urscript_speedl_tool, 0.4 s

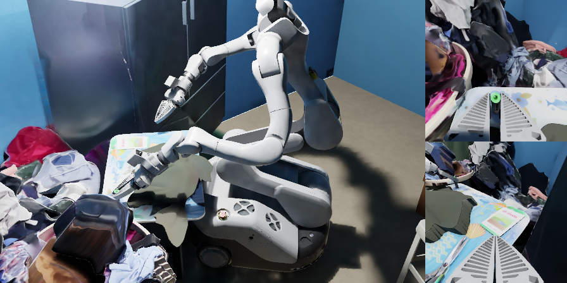R -256 1189 1912, -55 57 -60, -74 0 68, 0. L -368 1208 1406, -76 64 -9, -11 0 99, 20. Base. Camera 1263, 0 56 83, 100 0 0

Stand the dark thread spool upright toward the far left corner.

speedl(in_tool([0.000, 0.000, 0.000, 0.00, 0.00, 0.00]), a=5) # right
rq_move(255) # right
speedl(in_tool([0.000, 0.000, 0.000, 0.00, 0.00, 0.00]), a=5) # left
rq_move(173) # left
set_base([0.000, 0.000, 0.000])
